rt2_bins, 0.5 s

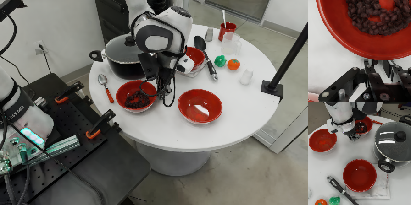R 446 -105 15, -18 11 -98, 50 86 0, 25. Camera 60 -468 576, 46 47 -75, 69 -72 -3

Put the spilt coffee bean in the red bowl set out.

0 128 128 129 128 128 128 183
